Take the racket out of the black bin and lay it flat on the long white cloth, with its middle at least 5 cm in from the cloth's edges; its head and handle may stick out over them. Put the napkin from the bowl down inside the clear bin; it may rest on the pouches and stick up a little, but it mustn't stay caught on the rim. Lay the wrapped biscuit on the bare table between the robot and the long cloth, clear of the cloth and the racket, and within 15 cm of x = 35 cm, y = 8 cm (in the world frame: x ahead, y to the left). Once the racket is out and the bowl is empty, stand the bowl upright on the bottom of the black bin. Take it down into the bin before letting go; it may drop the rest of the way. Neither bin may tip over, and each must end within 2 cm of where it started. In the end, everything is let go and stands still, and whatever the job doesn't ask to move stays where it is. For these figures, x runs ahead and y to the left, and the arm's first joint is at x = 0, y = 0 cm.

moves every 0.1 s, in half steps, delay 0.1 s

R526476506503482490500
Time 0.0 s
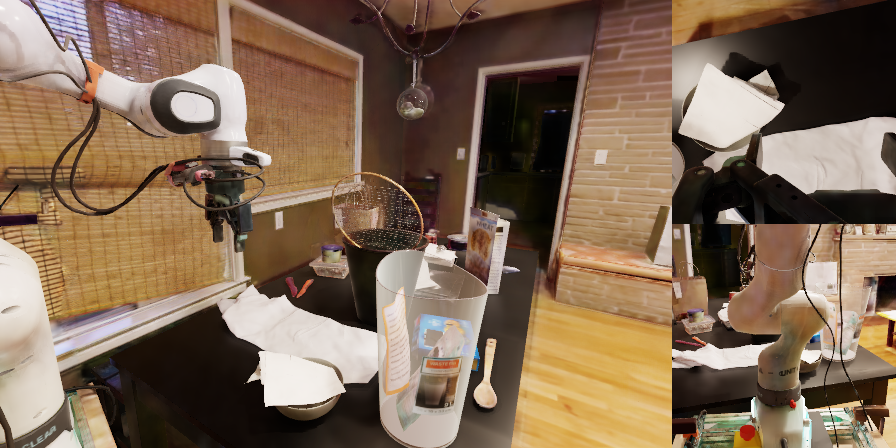C513 R445553416497600500428497569089e362471331

R552450512504464480500
R576426518507450469500
R588410522508444465500
R592406523509440464500
R590404522508438462500
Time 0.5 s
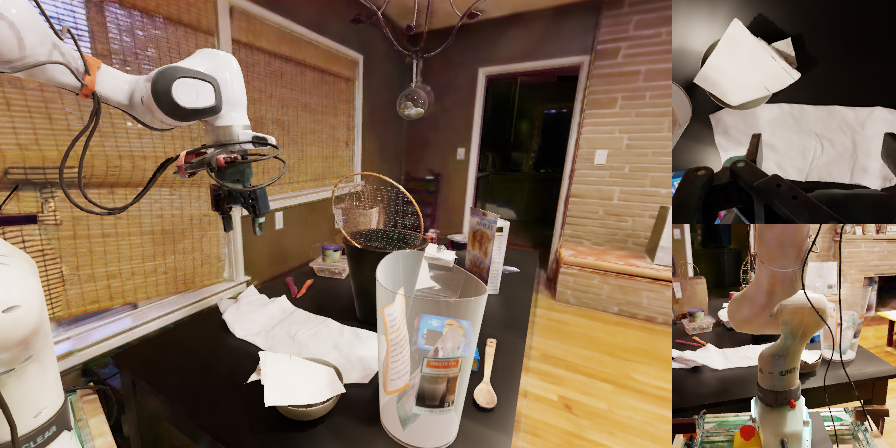C513 R456543419512599505413508548089e363471331

R590406522508438462500
R588406522508438462500
R588406522508438462500
R588406522508438462500
R588406522508438462500
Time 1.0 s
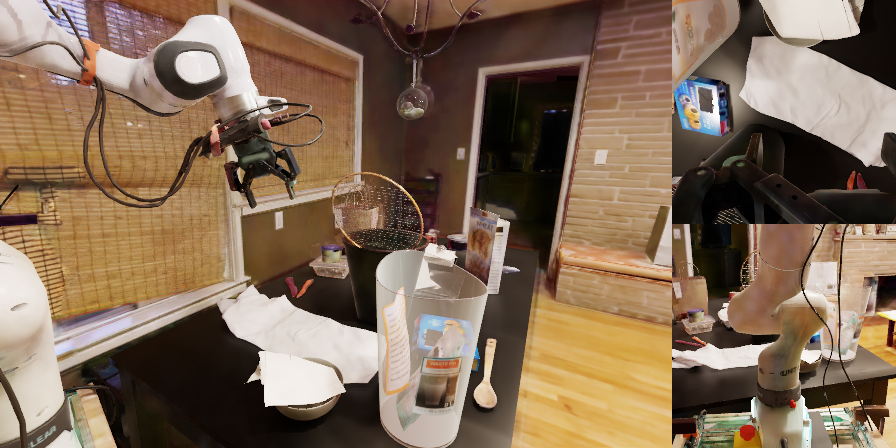C513 R471529423528594516405526517089e366471328

R589406524506436464500
R589406524505436463500
R592406526506438461500
R593406529506438461500
R594408530506438461500
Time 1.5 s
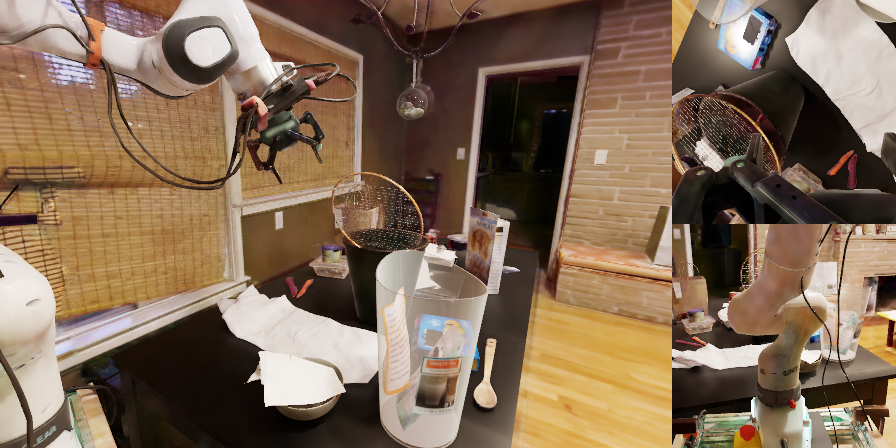C513 R486513426539585535413547483089e371471324

R569434526503456474500
R544458523503474484500
R522476520501486493500
R510484519501492496500
R507488516503494497500
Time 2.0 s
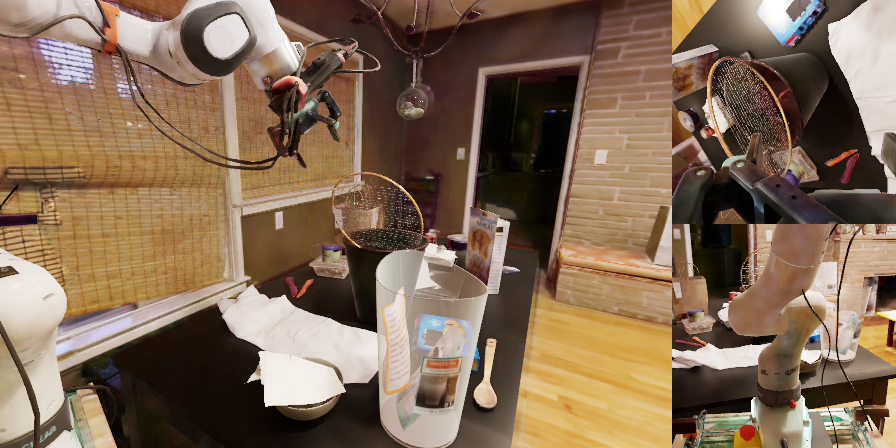C513 R495504428542580544425558467089e377471323

R508488512
R508490509
R506492505
R505496504
hold
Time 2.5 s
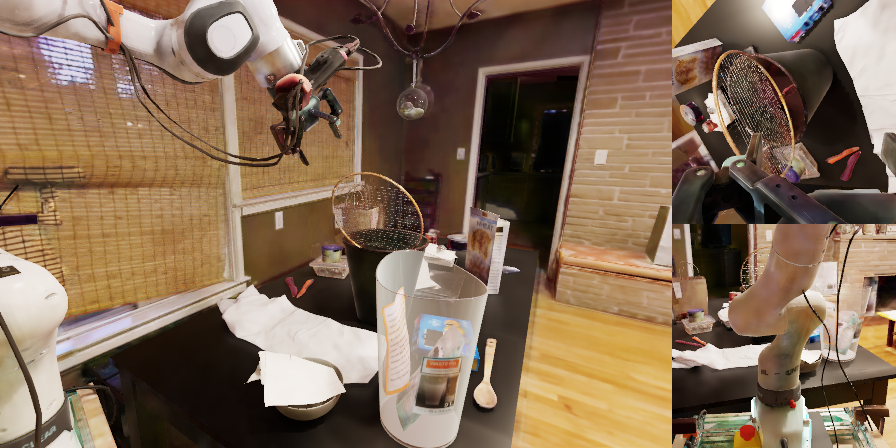C513 R496503429542579545427559465089e378471323

hold
hold
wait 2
R525506533497488503494
R554510567495476503494
R581514597492466504490
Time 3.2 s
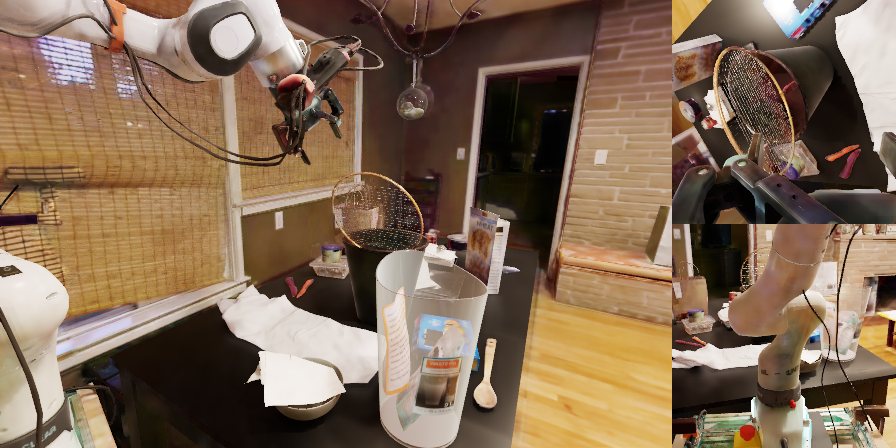C513 R497503431540579547428559463085e381470326

R598516614487462503495
R606516620485460503490
R605514622482458503494
R605510619480458502490
R607506618480458499495
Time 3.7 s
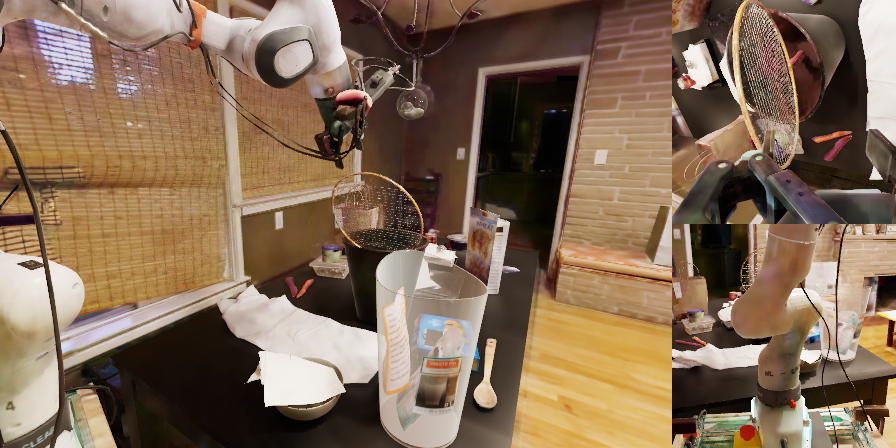C513 R513507453522581554439555443070e400468351

R609508620480458499490
R609512617478458498494
R588520585480470499494
R566514549483482496500
R536500522488492498500
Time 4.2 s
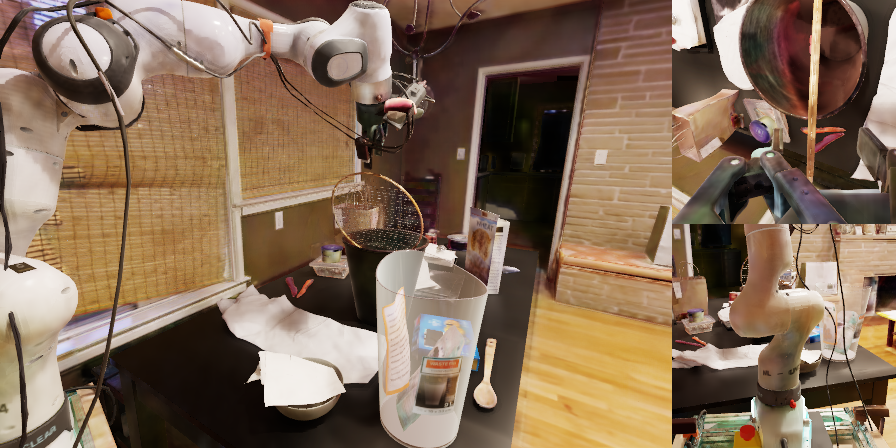C513 R529509472511584552454551428059e413477383

R514492499493496502500
R504490485
R502494478498500506500
R503500477499502507500
R504504483499502507500
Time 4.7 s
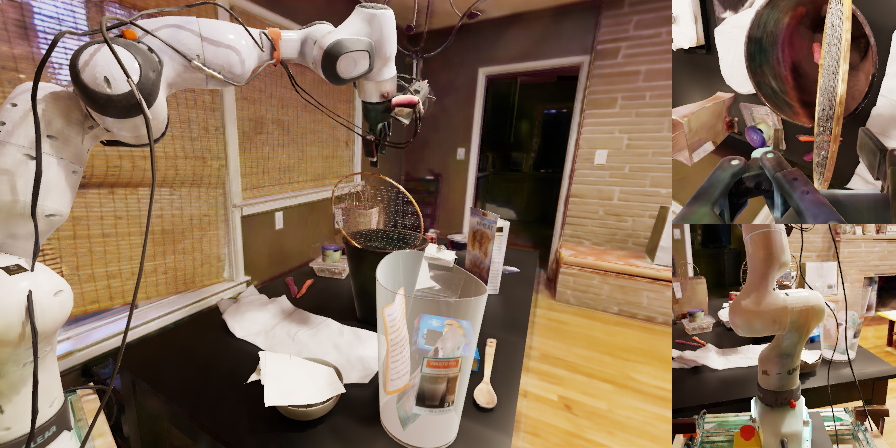C513 R530508474512586550456550425059e418482388

R502506491
R500504500
R498502506
R498500506
R497500503
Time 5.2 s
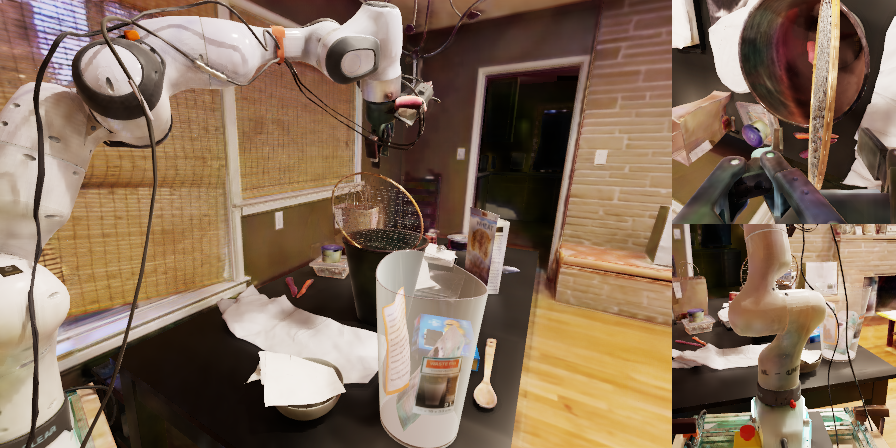C513 R530508472509586550455549425059e420482388

hold
hold
hold
R508524494497498510500
R516548490494494523500
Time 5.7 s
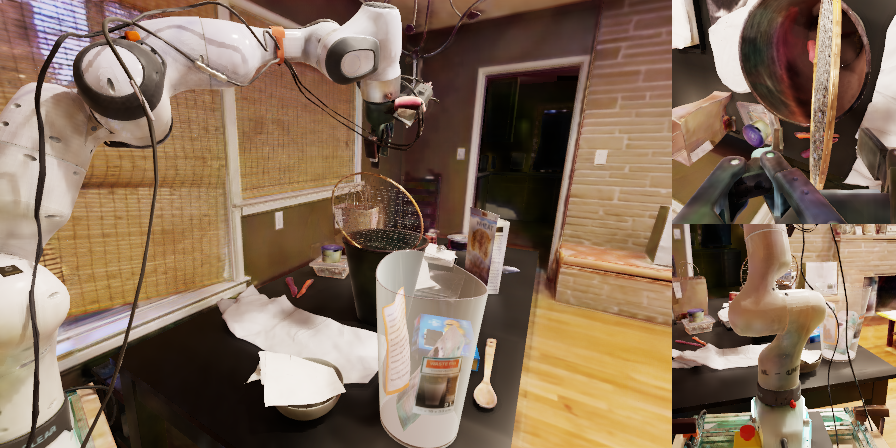C513 R530509472509586550454548425059e421483388

R520564498494494523492
R526572509495496516492
R522560518496498507494
R509538523
R500514518
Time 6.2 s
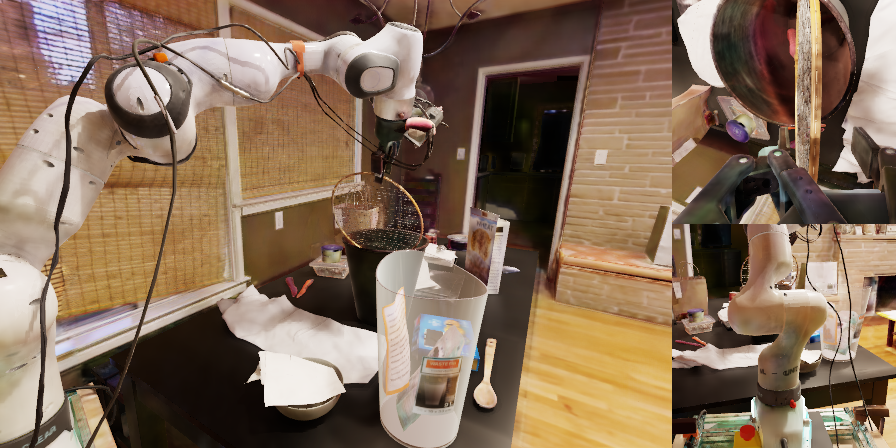C513 R532520472497588548451540423051e429489390

R501498511
R502494504501500498460
R503496503501500498460
R503498503501500498460
R503500503500500500462
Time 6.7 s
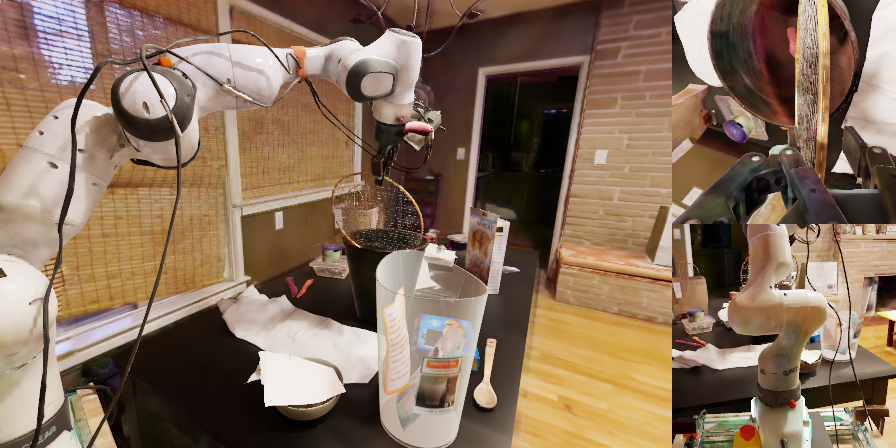C513 R532521474497588547451540422034e429491391

R503500503500500500471
R503500503500500500481
R503500500500500500490
R503500500500500500491
R503500500500500500491
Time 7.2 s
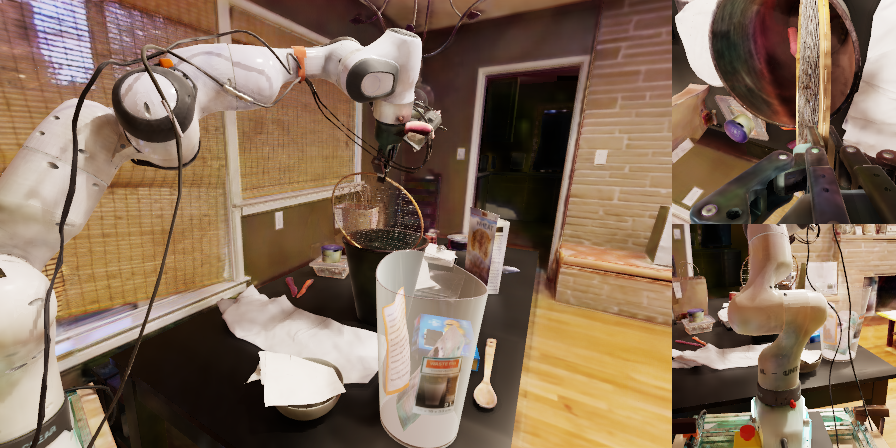C513 R532521474497588548451540422009e430491391

R493464487501500498491
R485428475504500498491
R468392453507502495491
R454366436509502495491
R430350412511502493491
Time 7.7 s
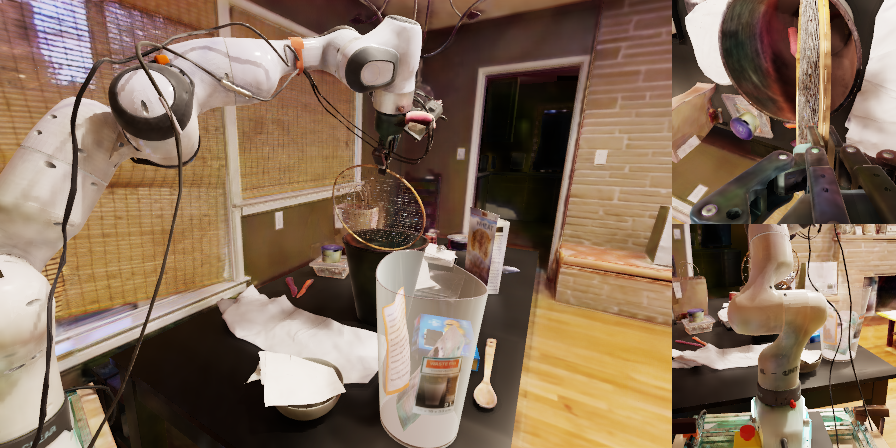C513 R532513472499587549452543424009e429489389

R409350390513502493491
R392358379515504494491
R381368374517502495491
R378376377519502495491
R380386381521502494491
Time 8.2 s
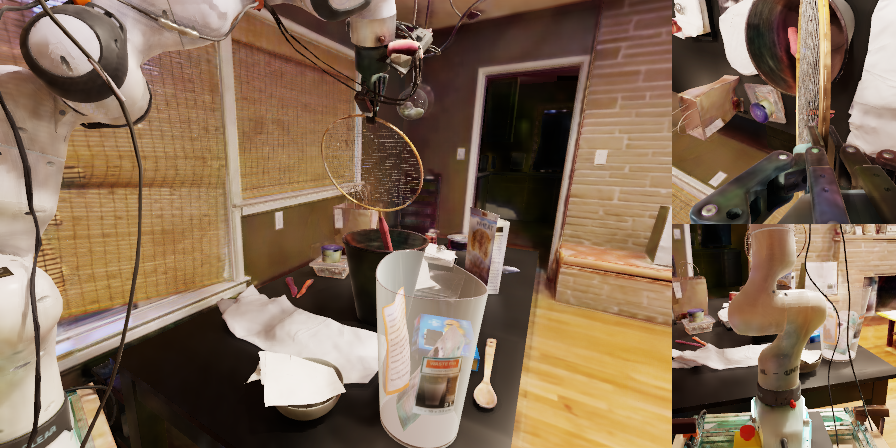C513 R520481453508583555453552428009e415475374

R374396392522506492491
R363404402523508491491
R334432432523518488491
R309458456521526484491
R289510496519536480491
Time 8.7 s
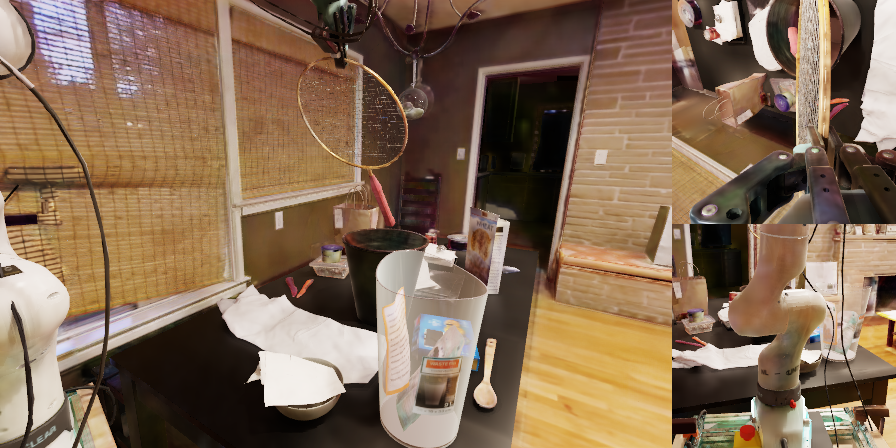C513 R501456434521575562450563441009e394467347

R279552521516544477491
R287592540510550475491
R298618545507554475491
R315626543506556474491
R330620537504560473491
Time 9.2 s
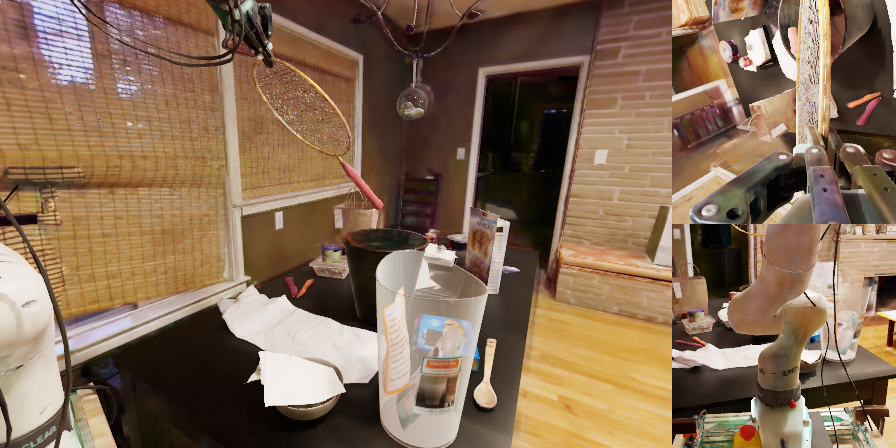C513 R459460444549566556441573466009e360474327

R340610532506562471491
R345600529507562469491
R356600527507562467491
R363602525505562465491
R385618520502560466491
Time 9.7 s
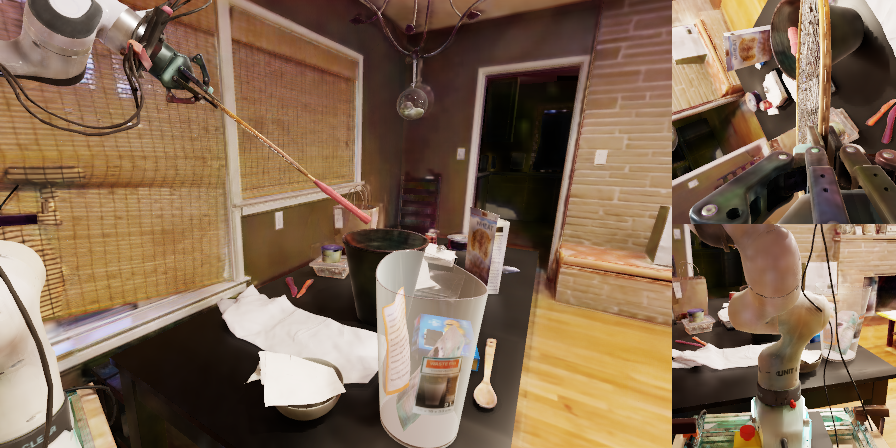C513 R428477457572558538441580488009e336485331

R401628517501558464491
R432642514498552465491
R453650513496548463491
R484656510493538464491
R504660508493532464491
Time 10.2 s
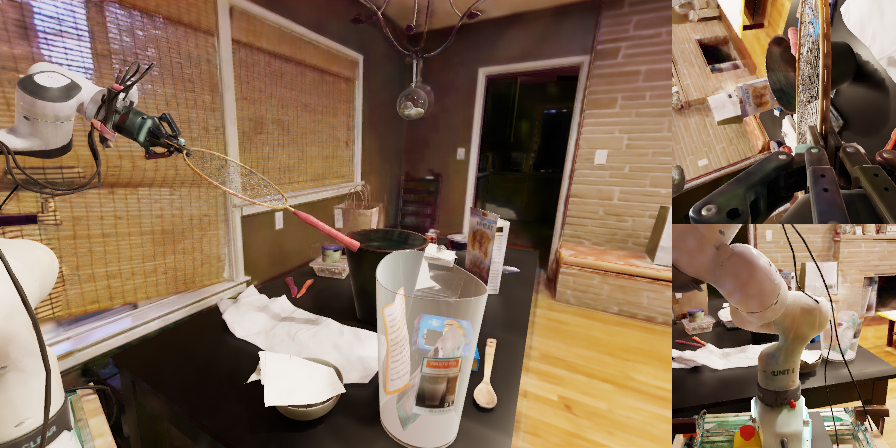C513 R407506467587547514452588505009e319499344

R523664503492524465491
R534664502492520468491
R540664504492516468491
R542662511492512468491
R546662517492510468491
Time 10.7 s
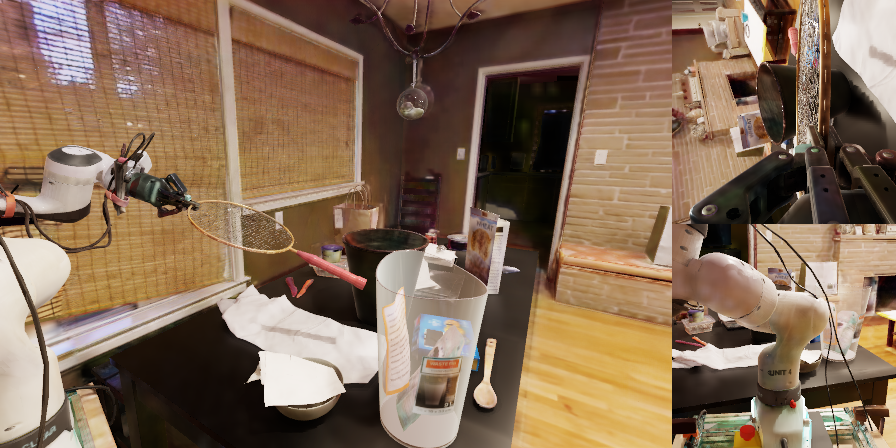C513 R407542472593536498464593506009e312511358

R546662519492510468491
R545658524491510467491
R544654528491508467491
R545646524492506468491
R547638518494504472491
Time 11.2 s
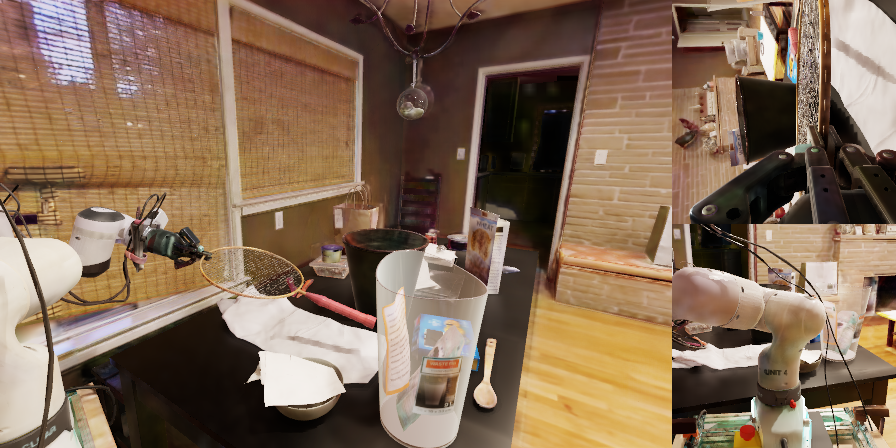C513 R411579476596526490474597504009e309526374

R553624505496502476491
R556614494496500479491
R559594484497498482491e504574529
R559578478498496483491e507558523
R557560477499496486491
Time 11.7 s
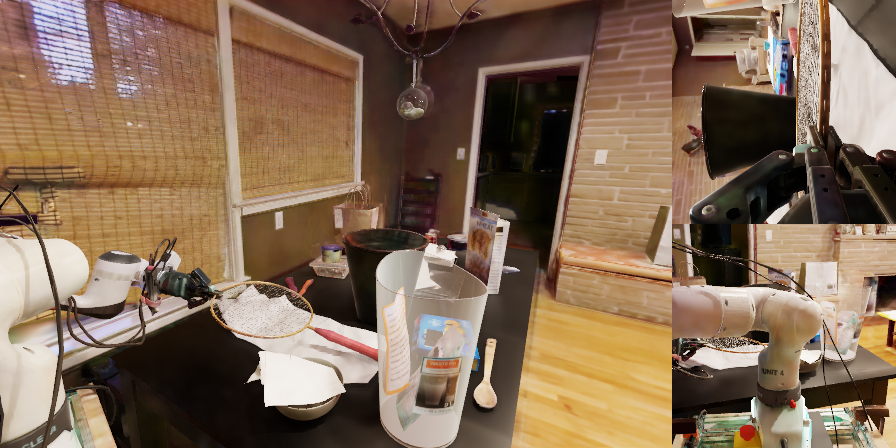C513 R417608475597520486480598503009e310542385

R555550477499494489491
R548542479499494489491
R544540481499494489491
R537522486499494489491e504518508
R532504492498494490491e503510505
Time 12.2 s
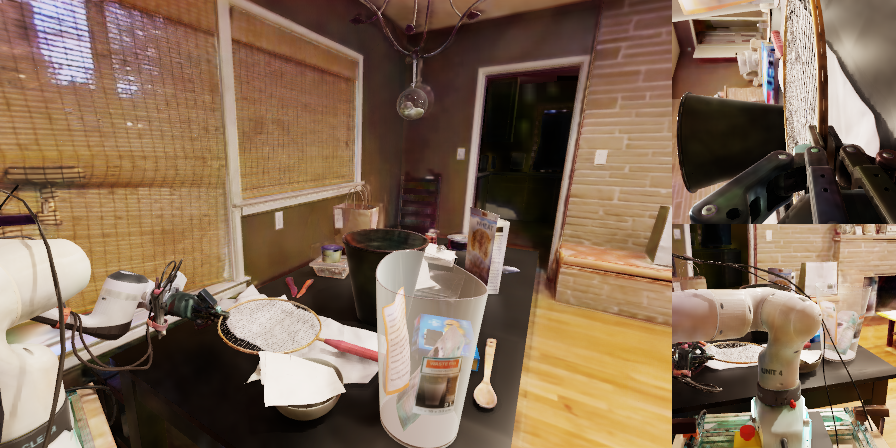C513 R422621471597519486482598503009e311548388

R527490499498494490491
R524482502496494492491
R524482502496494492491
R523482501496494492491
R523482498496496492491
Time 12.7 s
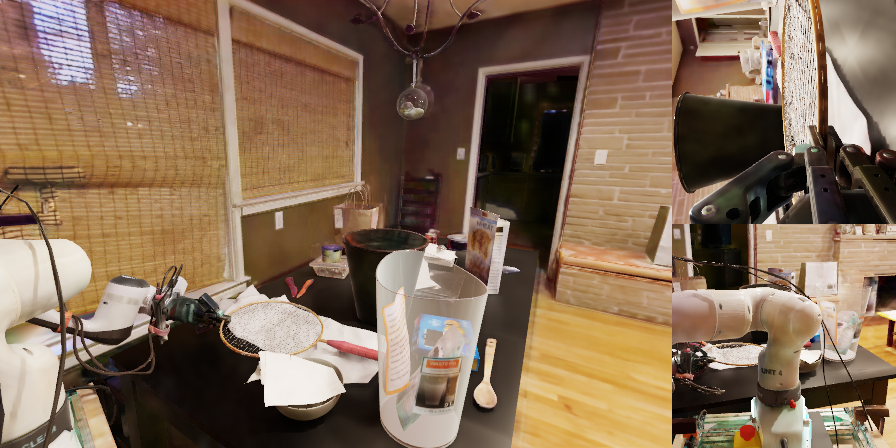C513 R423623471598517487483598503009e311549389

R518484494498498493491
R511486493
R505490497
R501492498
R497494500
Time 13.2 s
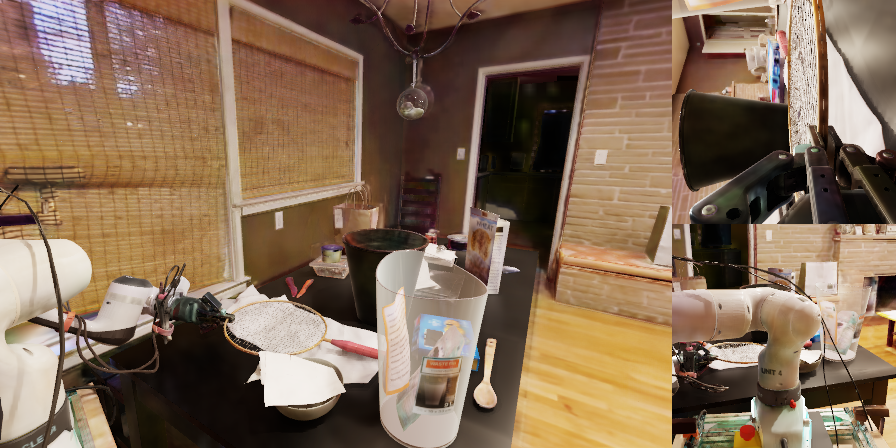C513 R426622470598515487485599502009e312549389

R497494500
R497494500
R499494502
R500494503
R502496501
hold
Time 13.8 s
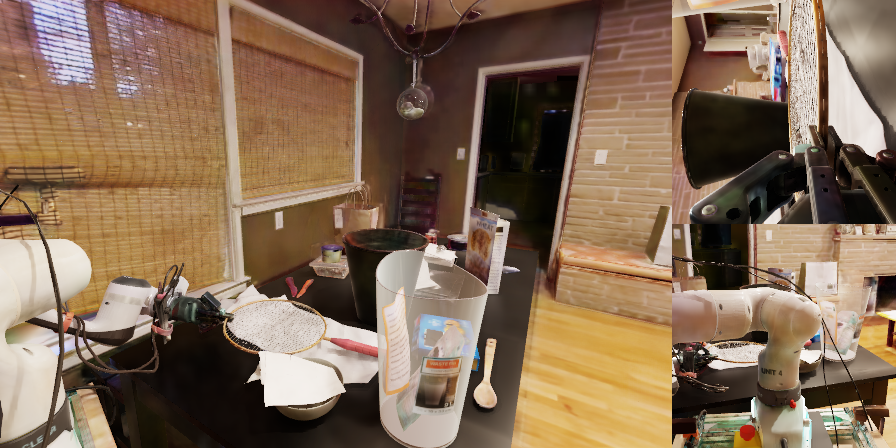C513 R425621470598514488486599502009e311549389

hold
hold
hold
hold
R498506499499500504521
R498510499501500508521
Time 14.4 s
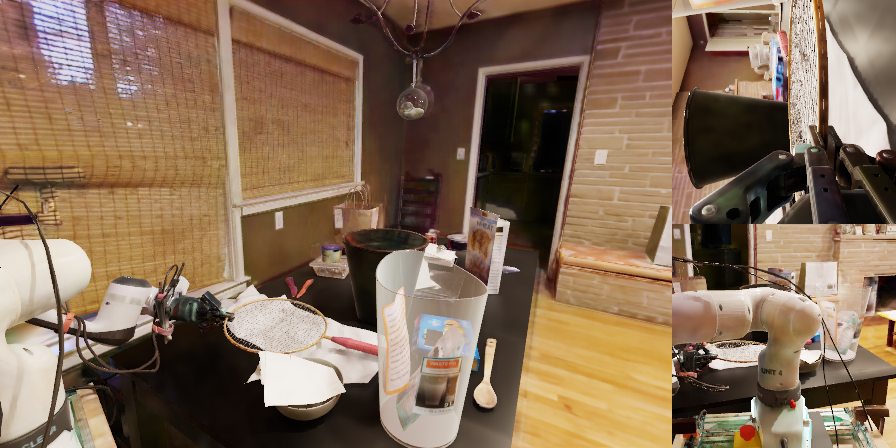C513 R426621471598514488486599502009e311549389

R498518499500500516531
R498526499502500523528e510448519
R493528496504502537534e517418524
R488530493504504549525
R481526492503506557525
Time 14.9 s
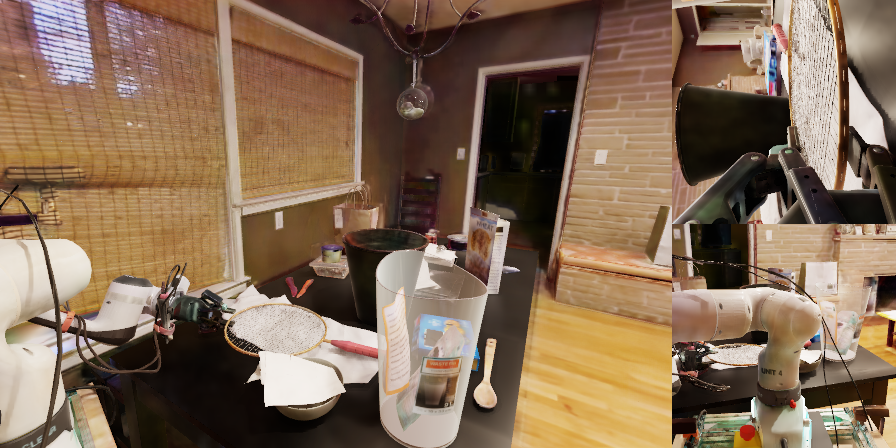C513 R426622472598519491481598503043e312547389

R474522491503506559516
R475518490502506548507
R476518488499506536500
R480520489497506526500
R484522492498504519500
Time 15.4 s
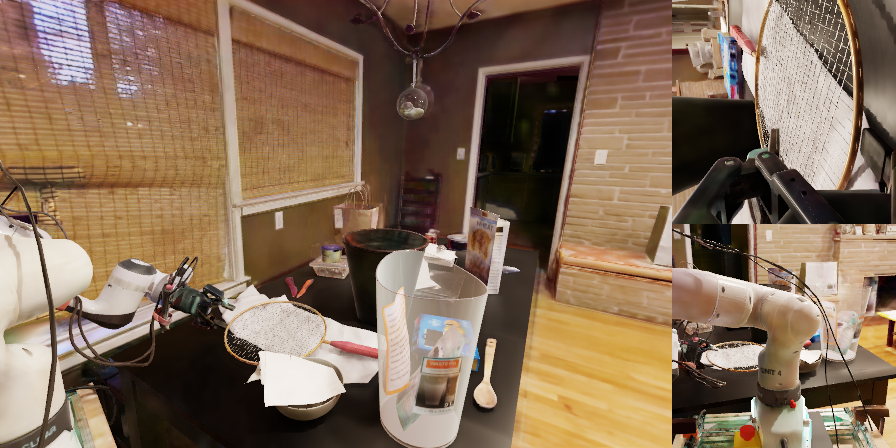C513 R424623472591539490461592506064e314532392

R489520494497502516500
R492520494497502513500
R492518494498502512500
R493516496500502510500
R494510498499502507500
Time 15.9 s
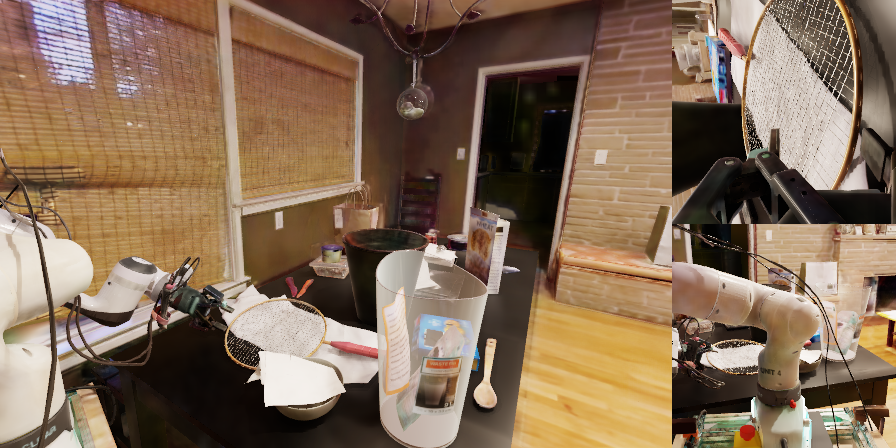C513 R424624471590543490457590505064e315529392

R496504499
hold
hold
hold
R472488503500500503500
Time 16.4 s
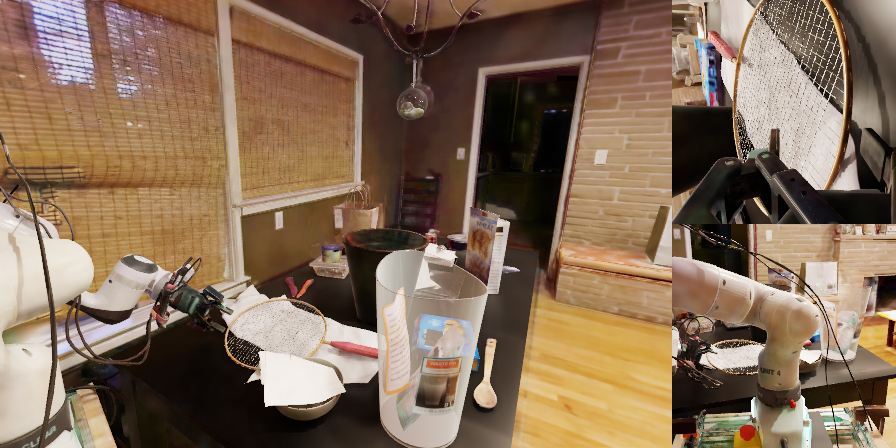C513 R423625471588546489454589506064e317526393

R445476507501500508500
R445436501501502508500
R458396492501506506500
R509398448500526503495
R555420408499542502495
R590458377497556500491
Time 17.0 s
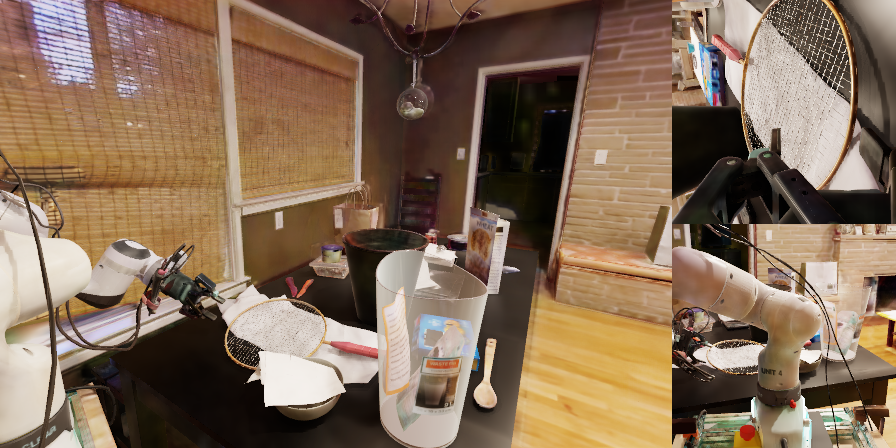C513 R419613468585550483451587510059e318519390

R607484365497562500495
R611496366498564499491
R610498371500564497495e541512567
R604496376501562496491e542516568
R600494380502560494500
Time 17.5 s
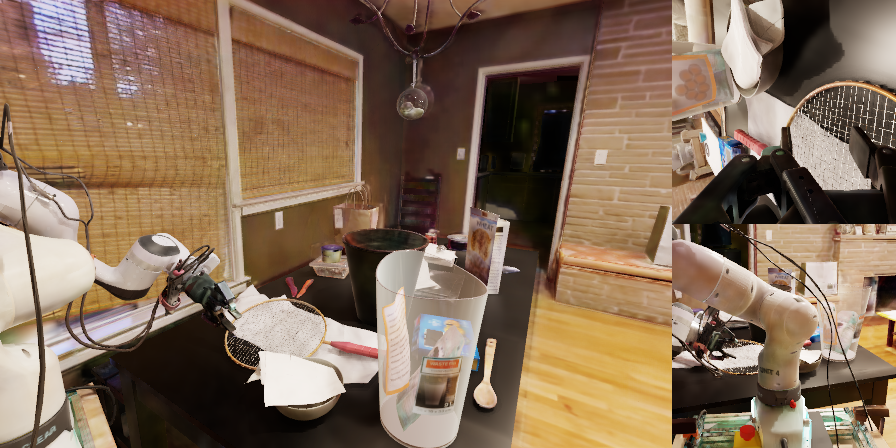C513 R440614443571552452456586527048e325515398

R585492402501542493500
R573494420499528492500
R544492453499514492500
R522490479499504492500
R511488499499500492500
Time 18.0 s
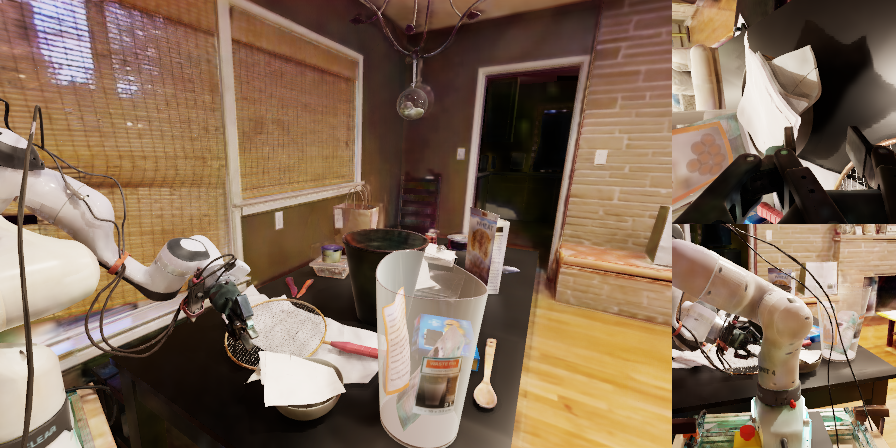C513 R451615428559552439461585535044e332515407

R506488505499498492500
R506488505499498492500
R506488505499498492500
R508488506499498492500
R509488505499498492500
R507490504501498493500
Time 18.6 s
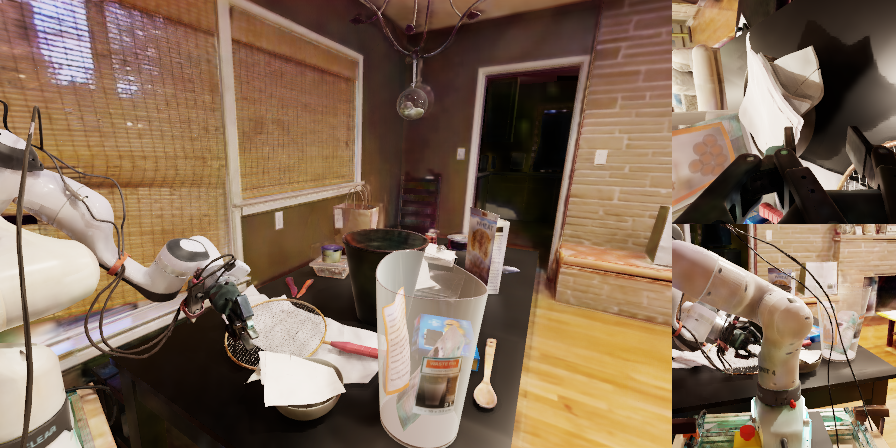C513 R452614428560551439462586535044e332516407

R506494502
hold
hold
hold
hold
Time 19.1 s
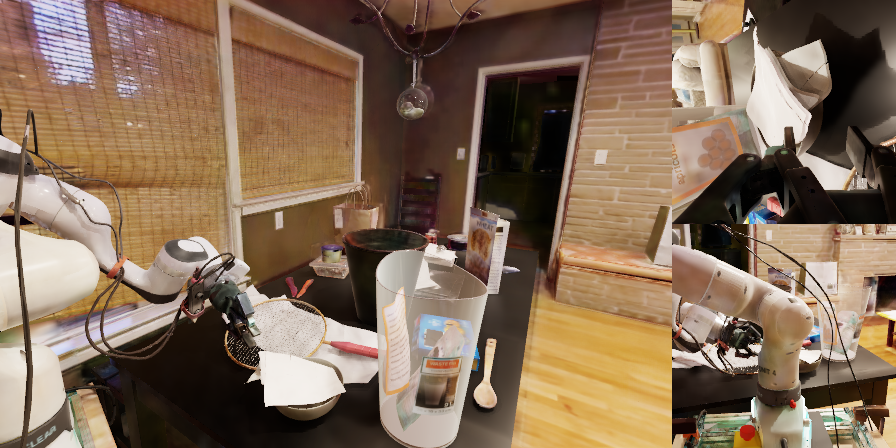C513 R453613428562549439465587534044e330518406

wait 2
R498502499
R516512477
R535520457
R551522441
R557522436
R547518448
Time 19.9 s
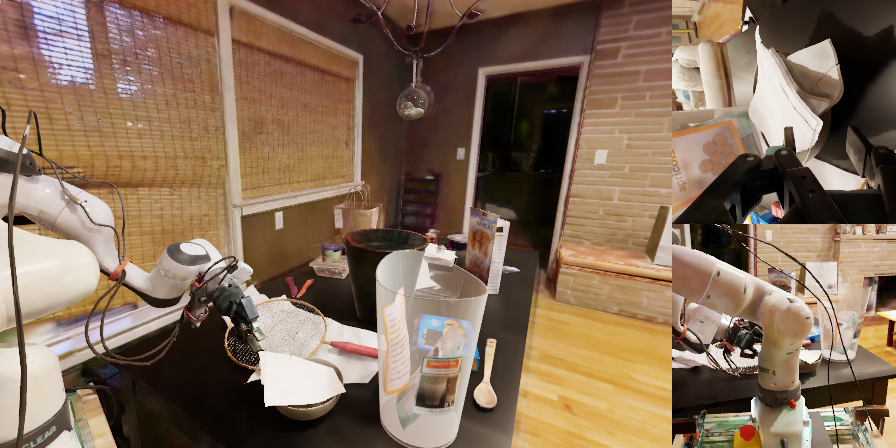C513 R457614424563550440466587536044e331518407

R534514461496498505500
R518510478495496503500
R507510488495496503500
R502510494495496503460
R501510496495496503460
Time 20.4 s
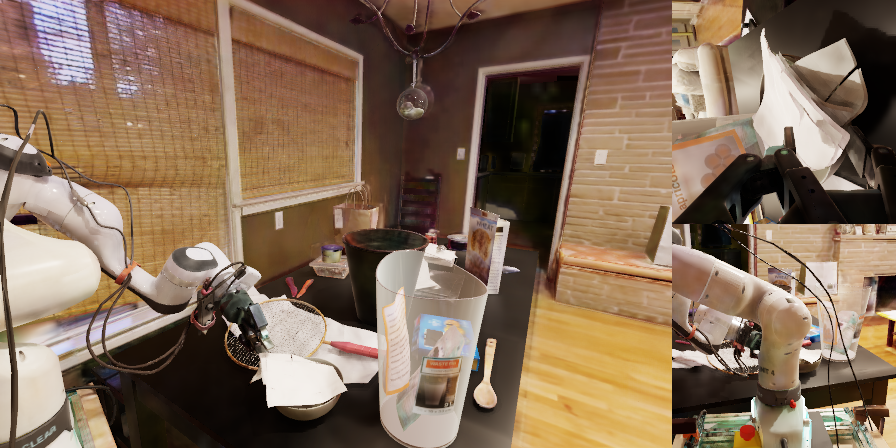C513 R463615418562550440466586537042e333518410

R502510494495496503460
R502508494495496503469
R504508495496498502478
R504504495496498502487
R504502498497500500490
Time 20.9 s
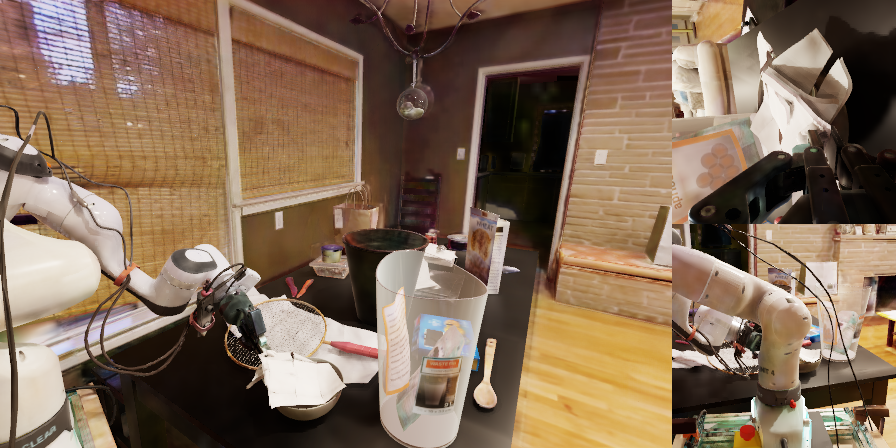C513 R463616417562550440464587535010e333519410

R503502500500500500490
R502500501500500500490
hold
hold
hold
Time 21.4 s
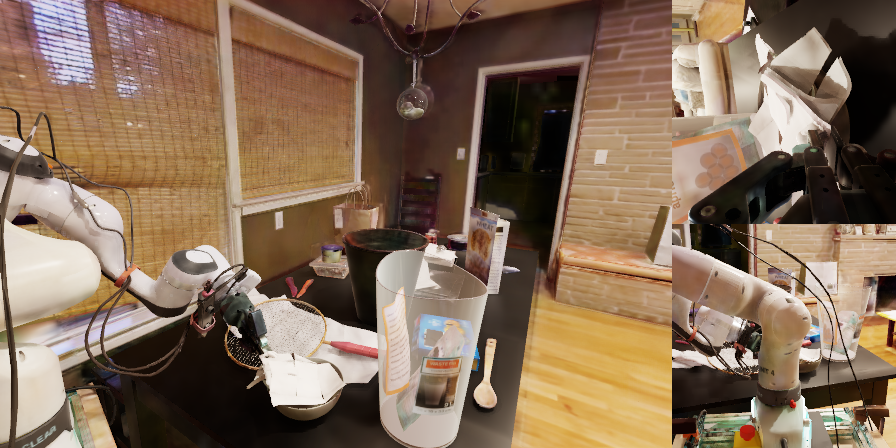C513 R463616417562550440464587534010e333518409

R500444503509500508490
R500388503516500515490
R497338500524500525490
R484320492526498534490
R474326479523492542490
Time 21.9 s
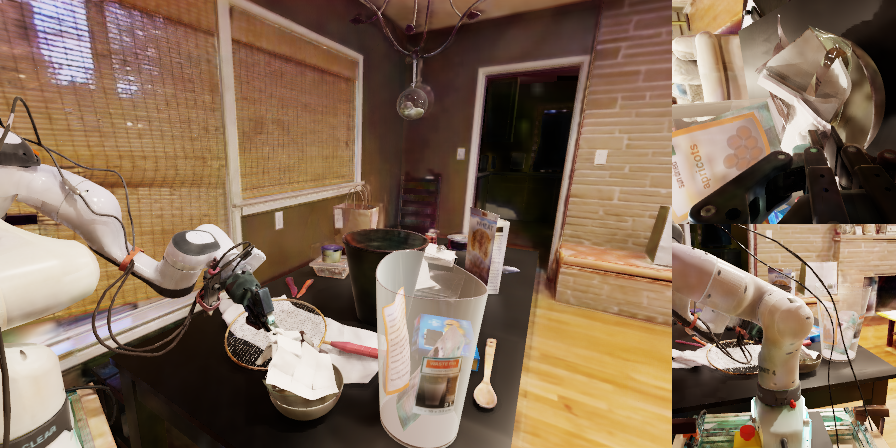C513 R468599420563554444462584539010e332513404

R476340470519484546490
R487350466513472547490
R499354466510464544490
R509356466506456543490
R514356467504454542490
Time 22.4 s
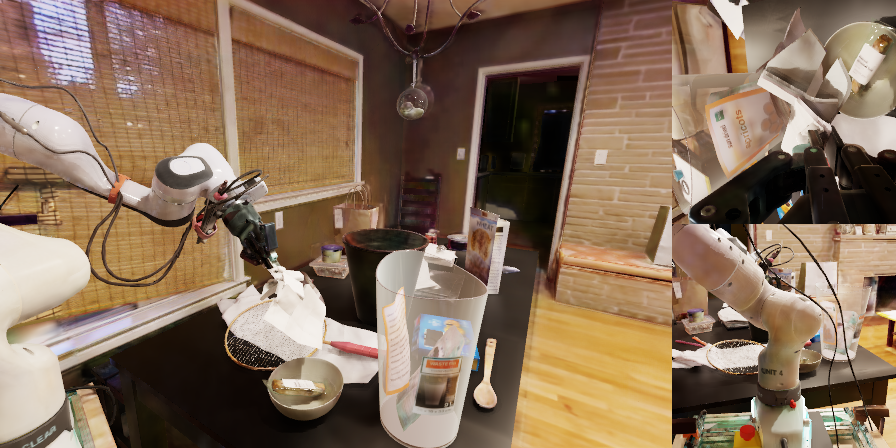C513 R470562419558573463440569541010e333491382

R518354471503452541490
R522348476504452539490
R529346480504452539490e582426412
R534346481503452541490e600422422
R553356479503452541490
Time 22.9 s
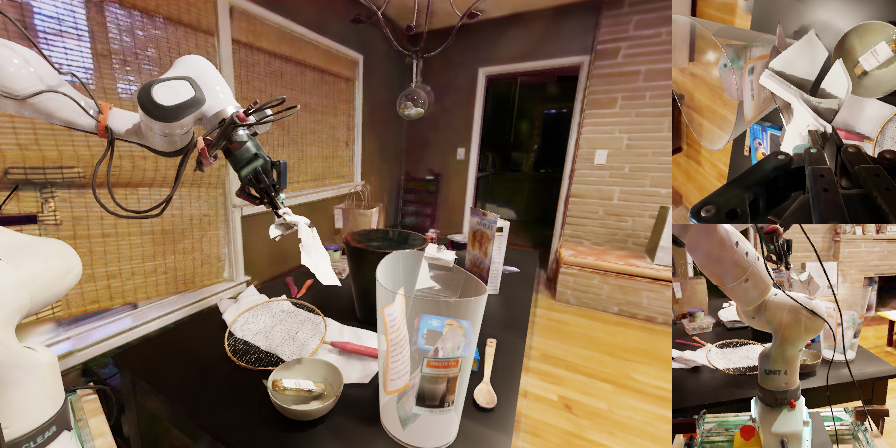C513 R475529415552584485419554521010e338481365

R574364475501454542490
R607388466500460541490
R632408461501464540490
R660444455499474536490
R677470451499480533490
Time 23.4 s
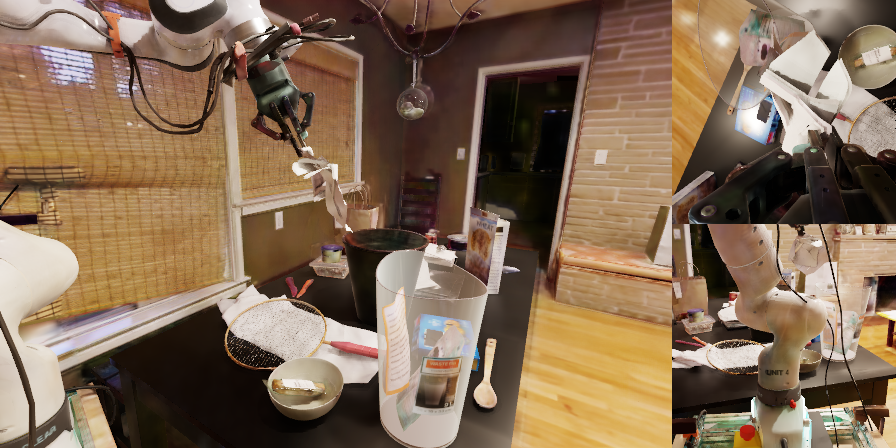C513 R489500408541591501409541499010e357471358

R689500445497488529490
R696518440494494526490
R693536438493498525490
R690550438492500522490
R662590446493502525490
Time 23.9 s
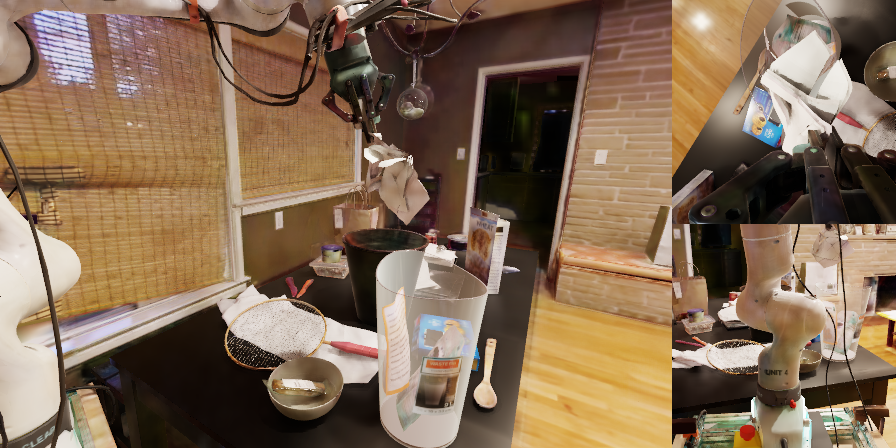C513 R520496399531595505405532492010e389466358

R636624453492502529490
R591660468492502532490
R555680480491500534490
R527690486492500532490
R513690487490500531490
